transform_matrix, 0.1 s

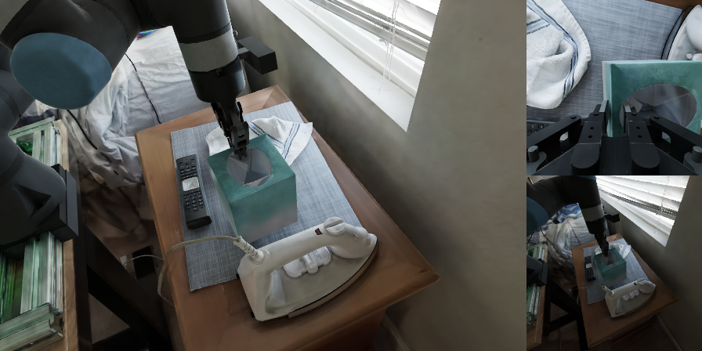R 370 -74 164, 1 -15 -99, 1 -99 15, 16. Camera 289 -492 554, 18 65 -74, 91 -39 -12
matrix: 1.000 0.012 0.011 0.370 0.014 -0.988 -0.151 -0.074 0.009 0.151 -0.988 0.164; gripper: 0.016

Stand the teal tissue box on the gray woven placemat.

matrix: 1.000 0.012 0.004 0.367 0.012 -0.989 -0.148 -0.073 0.002 0.148 -0.989 0.143
